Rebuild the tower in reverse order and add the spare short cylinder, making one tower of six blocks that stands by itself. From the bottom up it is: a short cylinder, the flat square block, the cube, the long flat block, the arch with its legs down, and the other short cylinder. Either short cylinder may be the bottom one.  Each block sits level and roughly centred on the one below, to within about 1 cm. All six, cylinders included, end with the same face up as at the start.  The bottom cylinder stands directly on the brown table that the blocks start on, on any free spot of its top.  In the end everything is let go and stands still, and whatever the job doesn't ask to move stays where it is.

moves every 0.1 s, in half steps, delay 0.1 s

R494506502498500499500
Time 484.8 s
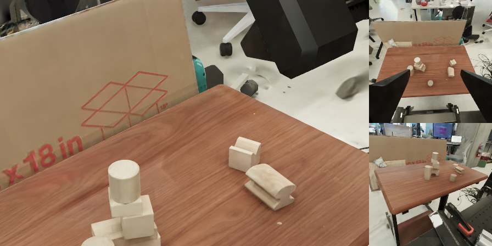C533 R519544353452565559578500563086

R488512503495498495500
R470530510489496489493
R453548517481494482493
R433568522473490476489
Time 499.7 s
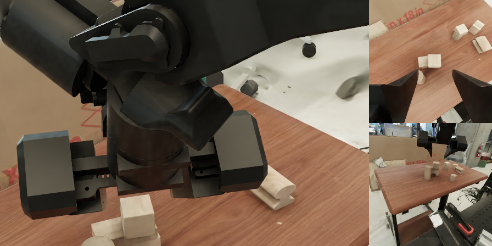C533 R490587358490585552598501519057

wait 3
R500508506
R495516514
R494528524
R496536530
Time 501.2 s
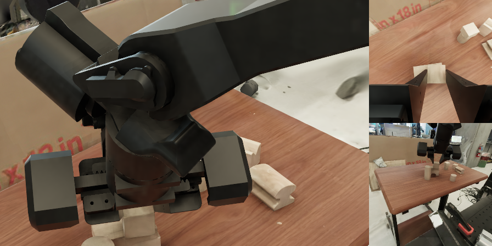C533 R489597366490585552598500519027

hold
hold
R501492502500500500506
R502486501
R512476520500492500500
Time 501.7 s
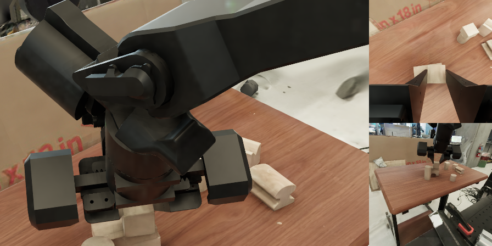C533 R489596366490585552598500519027

R521470540502484499500
R537474567501474498500
R544482579501468498500
R548490586502466499500
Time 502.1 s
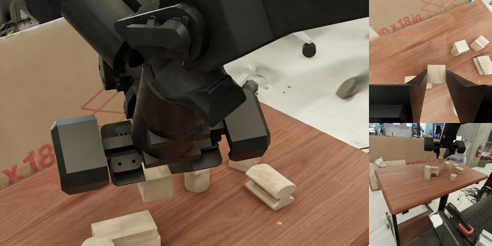C533 R495591378482585550594500534027

R546496587502466499500
R539506574499470498500
R534508563501474498500
R518512537500484500500
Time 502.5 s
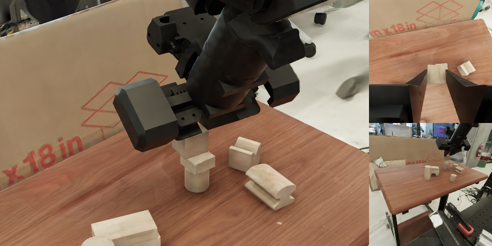C533 R504592393472585545585500552027

R507512517500492500500
R499508502
hold
hold
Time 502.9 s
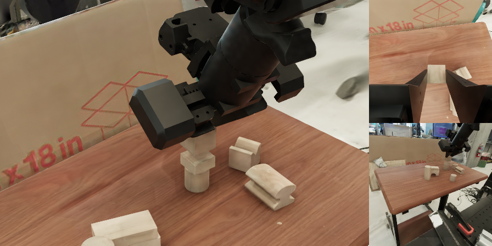C533 R505594396471585544583500555027

hold
R500506500
R498510501
R499514498
R499512498
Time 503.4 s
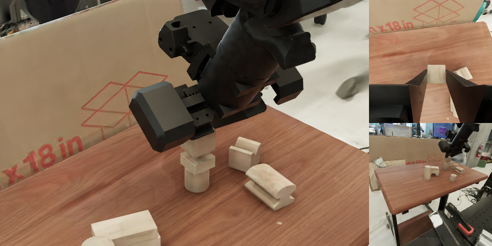C533 R504595395471585544583500555027

R500508500
R500508500
hold
hold
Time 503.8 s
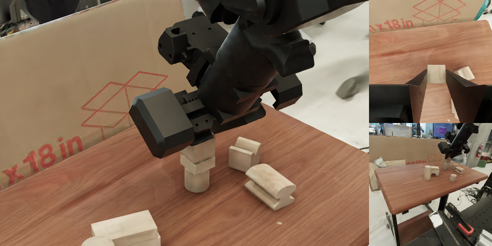C533 R504596395471585545583500555027

hold
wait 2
R502500499500500500531
R500498500501498502531
R500500500500500500520
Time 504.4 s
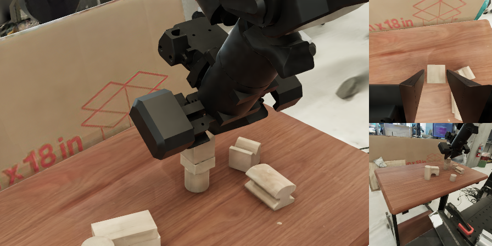C533 R504597395470585544583500556058

hold
hold
hold
hold
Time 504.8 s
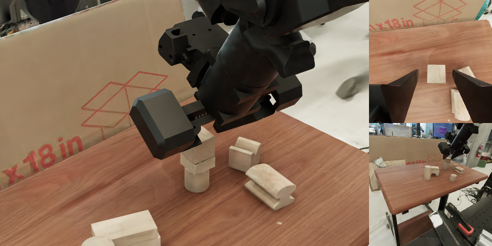C533 R504596395470585544583500556058

hold
R500496500
R499494498
R501486496
R502478493500498500500
R500472484499486498500
R496474476499474496500
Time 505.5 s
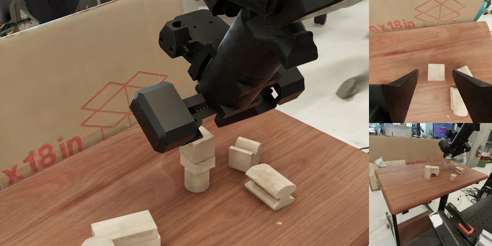C533 R505593394470585543581500558058

R489480468500462494500
R484488465500454492500
R481496462497450490495
R481498462497448490495
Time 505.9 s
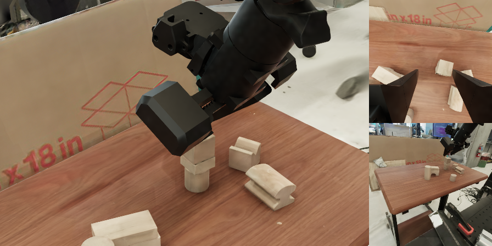C533 R502589387462587532560497580055

R479502462498446492500
R479504462498446492500
R479508462498446492500
R480508464499446490500
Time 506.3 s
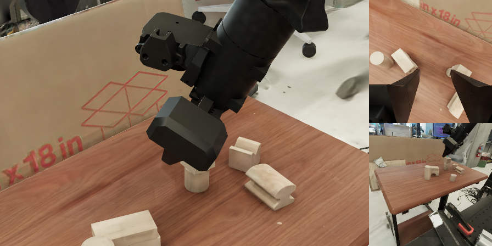C533 R498590380457589515527497596051

R480510464499446490495
R480510464498448492495
R480512464498450492494
R480512466498450492500
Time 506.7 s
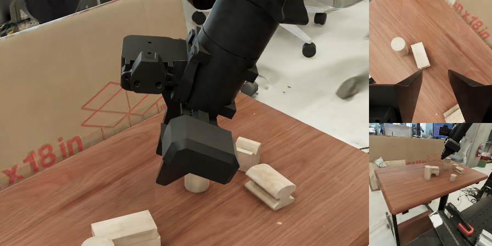C533 R494591372459591498490498600044

R484514471498458492500
R487514476498466494500
R492510488499482496500
R497508495499494498500
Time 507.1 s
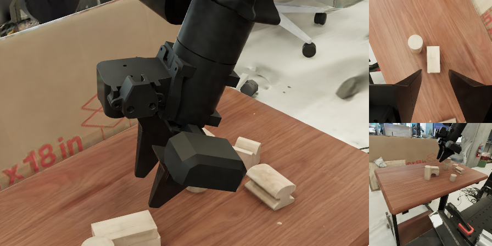C533 R491594367464592488466499594044

R498504499
hold
hold
hold
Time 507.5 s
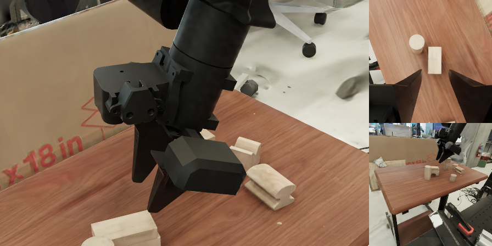C533 R491594367464593488466500594044

R496508499
R491516496
R484530496
R478538496499500502500
R478536494
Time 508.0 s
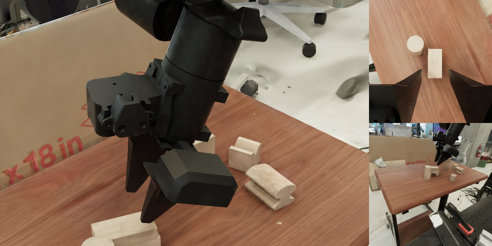C533 R488599367464592488466499594044

R482532495
R489522497
R493516498
R496506499500502500477
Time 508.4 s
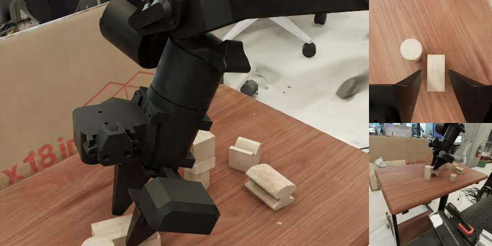C533 R485604366463592487466500594044

R499504498499500498477
R502502499499500498489
hold
hold
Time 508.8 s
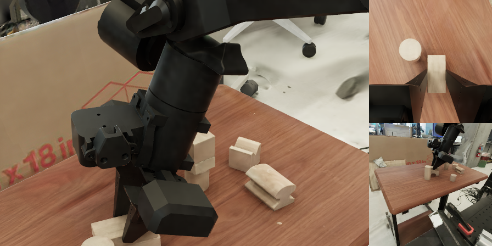C533 R485604366464592487467500594026

hold
R500502500500500500506
hold
R500496500
R502494499
R502482501500504500500
R503472505500506500500
R508464514501518502500
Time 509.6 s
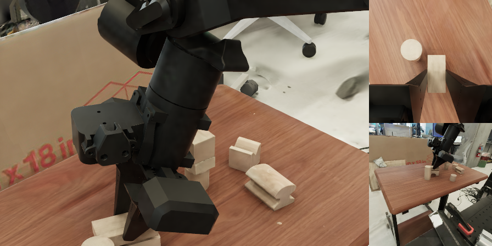C533 R486602366464592488469500595026

R515464525501530502500
R521468532501540502500
R522472535501544502500
R524476537501548502500
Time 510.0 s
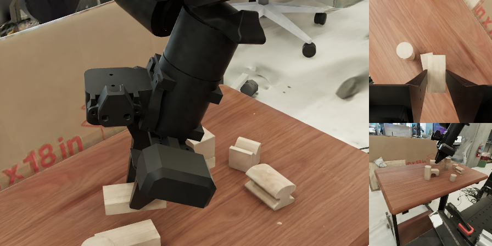C533 R489595371462592497493500600026

R525478539499548502500
R525480539499550502500
R526482541501550502500
R527484540501552502500
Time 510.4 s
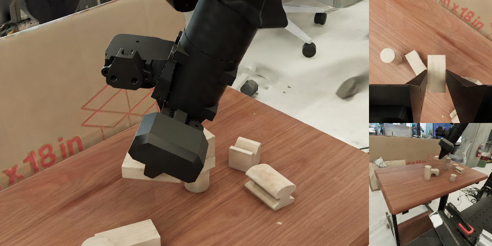C533 R494592379463592510527500596026

R527486540501552502500
R527486540499552502500
R527488540499552502500
R527488540501552502500
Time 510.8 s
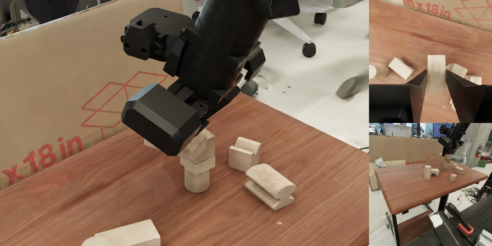C533 R499589387469592523559500580026

R527492540501552502500
R524496535501544502500
R520502530501536502500
R510506516500520500500
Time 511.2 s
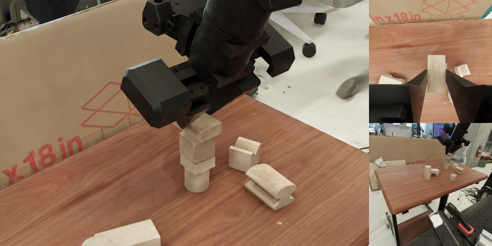C533 R504589394477592531581500559026

R504506507500508500500
hold
hold
hold
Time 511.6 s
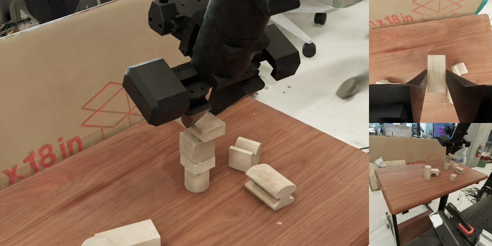C533 R505590395479592532583500555026

hold
R499506502
R499512502
R499512502
R500510500
R500508500
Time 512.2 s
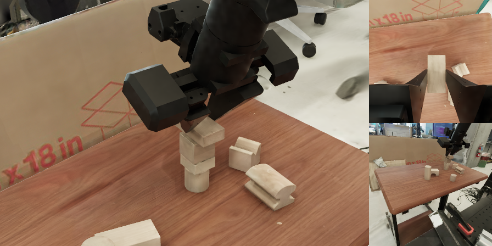C533 R505592395479592532583500555026

R500506500
hold
hold
hold
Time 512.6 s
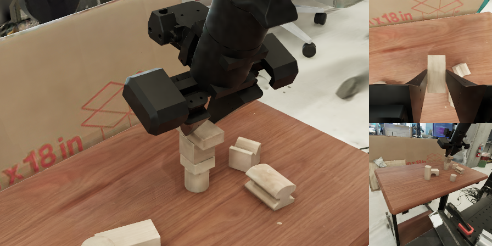C533 R505593395479592533583500555026

hold
R500498500500498500518
R500498500500498500518
R500498500501500502511
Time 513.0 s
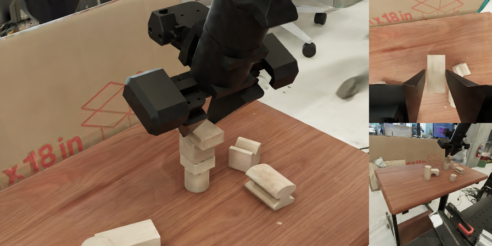C533 R504593395478592532583500556047

hold
hold
hold
hold
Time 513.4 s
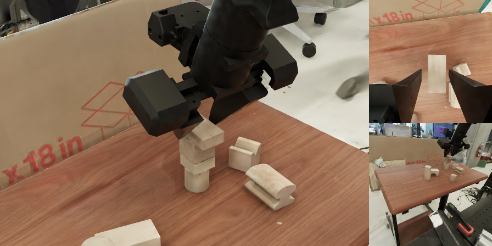C533 R504593395478592533583500556045

R500498500
R502496499499502498500
R503486495499498498500
R502474491
R499474480500480500500
R492470471502462499500
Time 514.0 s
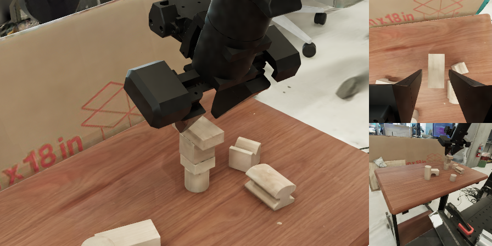C533 R505589393477592532581500559045

R488482462501444498500
R484490457501436496500
R479500454501432496500
R480506456499432498500
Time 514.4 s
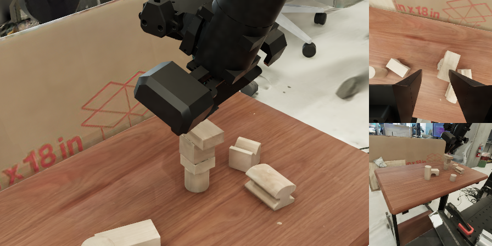C533 R502586385467592519549499587045

R478510456499434498500
R480512458501434498500
R479518460501436498500
R479522462501438498500
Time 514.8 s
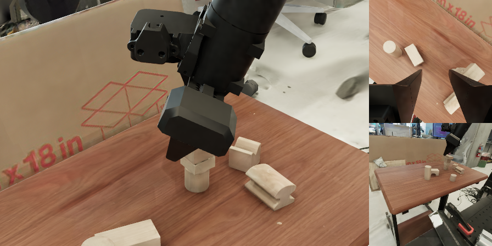C533 R498588377461592502505500600045

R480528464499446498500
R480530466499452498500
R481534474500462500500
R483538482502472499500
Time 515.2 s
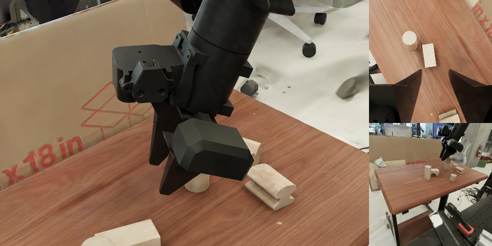C533 R494593370463592489471500596045

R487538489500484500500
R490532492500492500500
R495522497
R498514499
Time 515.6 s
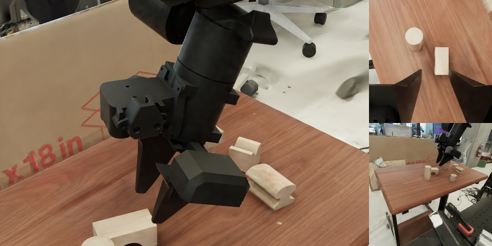C533 R492600368464592487464500593045

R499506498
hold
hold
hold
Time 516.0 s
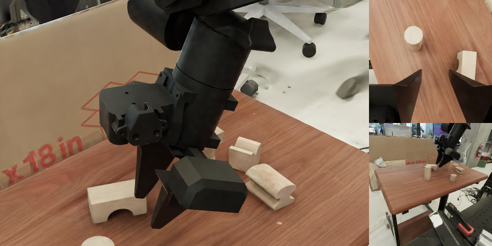C533 R492600368464592487464500593045

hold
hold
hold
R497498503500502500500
